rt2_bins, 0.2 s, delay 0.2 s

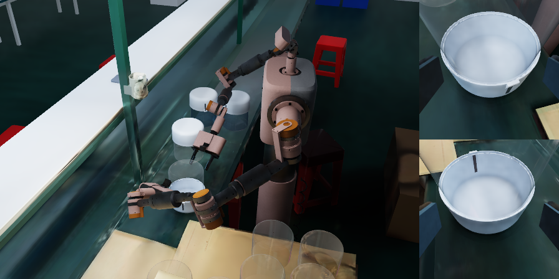R 379 80 149, 31 75 -59, 92 -38 0, 78. L 460 284 148, -32 -76 -57, -92 39 1, 78. Camera 108 1615 1360, 12 -82 -56, -99 -14 0

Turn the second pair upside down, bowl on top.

0 128 128 120 123 130 128 0 128 128 119 128 128 128 0
